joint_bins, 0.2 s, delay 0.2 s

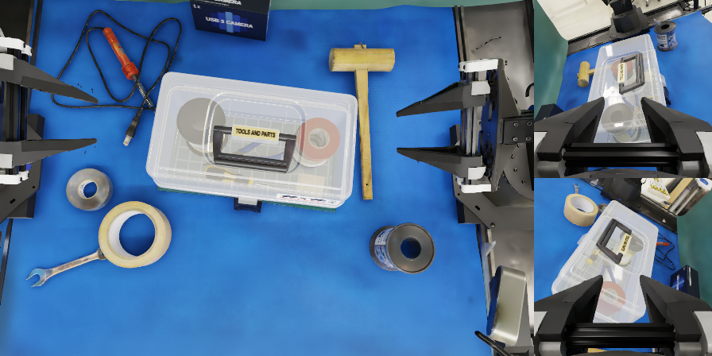R joints 0 -54 67 1 6 -29, 5 -190 246, 0 95 -33, 89 15 44, 39. L joints 2 -57 66 -3 5 22, 5 191 264, 1 -96 -27, -95 7 -31, 39. Camera -136 3 669, 19 -5 -98, 1 -100 5

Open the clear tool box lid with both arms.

108 136 126 171 153 68 66 147 139 123 102 154 175 66
